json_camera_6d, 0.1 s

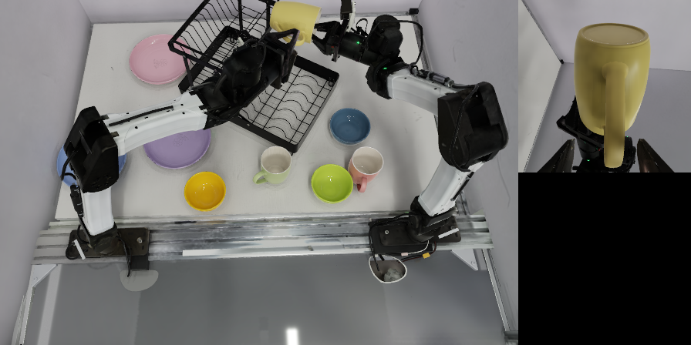R 117 -342 916, -90 -41 18, -16 -8 -98, 6. L 74 -286 851, 61 -68 40, 2 -49 -87, 56. Camera 1009, -2 -40 -92
{"right": {"position": [0.117, -0.342, 0.916], "rotation": [-0.413, 0.911, -0.004, -0.165, -0.079, -0.983], "gripper": 0.006}, "left": {"position": [0.074, -0.286, 0.851], "rotation": [-0.790, -0.544, 0.284, 0.021, -0.487, -0.873], "gripper": 0.056}}

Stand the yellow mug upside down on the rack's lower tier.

{"right": {"position": [0.117, -0.342, 0.916], "rotation": [-0.413, 0.911, -0.004, -0.165, -0.079, -0.983], "gripper": 0.000}, "left": {"position": [0.074, -0.295, 0.853], "rotation": [-0.801, -0.540, 0.257, 0.037, -0.474, -0.880], "gripper": 0.036}}
